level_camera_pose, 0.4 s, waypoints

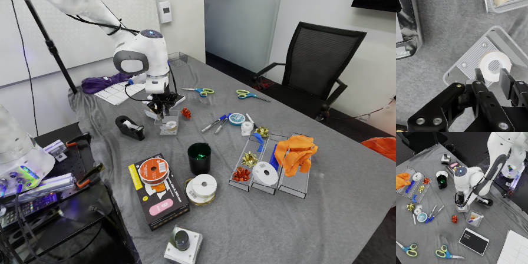R -174 521 706, -5 99 9, 75 -2 67, 27. Camera 617, -3 67 74, 100 5 0
R456630427495599509575498567027

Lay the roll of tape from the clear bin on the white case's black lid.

R457644428491599510573500568027
